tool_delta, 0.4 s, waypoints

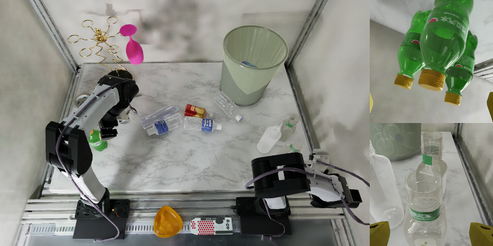R 432 807 325, 1 33 94, 100 -1 -1, 66. L -336 768 439, -64 77 -2, 35 27 -90, 92. Camera 951, 0 87 50, 100 1 0

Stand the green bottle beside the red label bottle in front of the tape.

R574468479508485476501 L438495481501529448499
